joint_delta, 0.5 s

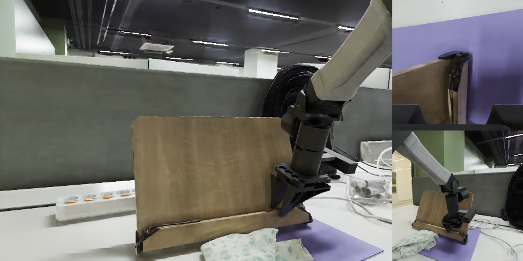R joints -17 118 83 -42 -3 76, 418 -73 60, 22 -1 -97, -97 4 -22, 28. Camera -9 322 281, 91 -41 -10, -40 -91 3

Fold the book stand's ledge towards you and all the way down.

R499507490517500498501
